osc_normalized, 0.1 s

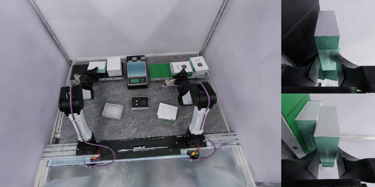R 468 -322 125, 100 4 -4, 4 0 100, 36. L 539 303 113, 98 3 -19, 19 -1 98, 36. Camera -175 2 968, 50 -2 -87, -6 -100 -2

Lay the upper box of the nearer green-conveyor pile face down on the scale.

[0.000, 0.003, 0.000, 0.000, 0.000, 0.000, 1.00, 0.000, 0.000, 0.000, -0.007, 0.005, -0.007, -0.27]
